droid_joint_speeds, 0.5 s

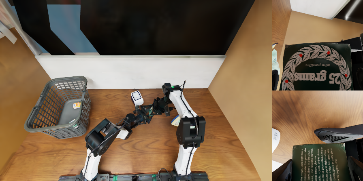R joints 3 114 104 -78 -33 109, 383 -132 186, 0 54 -84, -97 22 14, 62. L joints -39 119 51 72 18 -107, 378 -124 189, 54 -84 7, 18 19 97, 88. Camera -40 -1 871, 67 -2 -74, -2 -100 1

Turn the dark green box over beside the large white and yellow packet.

[-0.24, -0.04, 0.02, -0.17, 0.12, -0.43, 0.42, 0.00, -0.05, -0.10, 0.05, 0.00, 0.00, 0.10]
